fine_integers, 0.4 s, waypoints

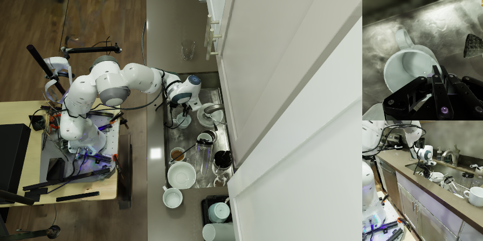R 560 130 -123, -14 -6 -99, 28 95 -9, 8. Camera 477 -586 1220, 4 45 -89, 100 -8 0
56029,13008,-12333,-4418,-29810,1143,751

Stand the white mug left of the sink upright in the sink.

57792,14165,-13488,-3978,-30221,1431,7
